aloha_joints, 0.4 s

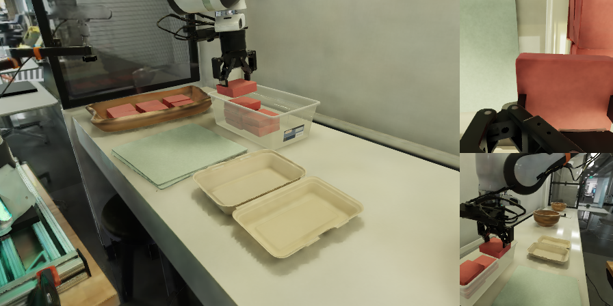R joints -44 40 52 -103 -41 125 122, 652 3 159, 3 -3 -100, 99 -11 3, 78. Camera 25 -689 409, 58 68 -45, 75 -66 -5
[-0.770, 0.690, 0.904, -1.802, -0.715, 2.186, 2.123, 0.89]

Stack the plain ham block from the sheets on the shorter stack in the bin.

[-0.637, 0.872, 0.844, -1.481, -0.712, 2.040, 2.016, 0.44]
